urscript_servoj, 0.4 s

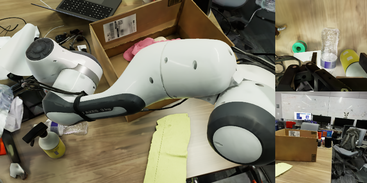R joints 21 45 31 -82 -28 121 -20, 523 506 210, 4 -1 -100, -98 21 -4, 79. Camera 93 372 996, 50 -11 -86, -23 -97 0
servoj([0.3681, 0.7848, 0.5451, -1.4352, -0.4844, 2.1110, -0.3522])
rq_move(26)

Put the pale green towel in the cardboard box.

servoj([0.3494, 0.7551, 0.5554, -1.4811, -0.4788, 2.1124, -0.3521])
